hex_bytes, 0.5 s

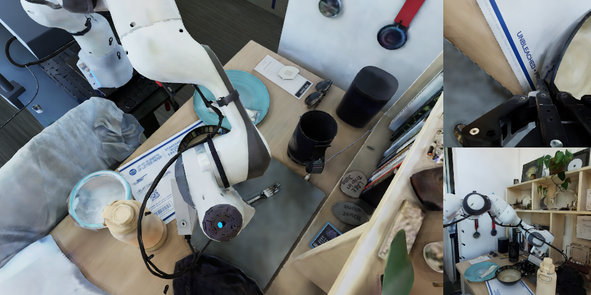R -25 777 278, -7 86 51, -13 -51 85, 6. Camera 826, 0 89 45, 100 1 0

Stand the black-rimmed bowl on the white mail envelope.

8028038067FA7F77EFA27
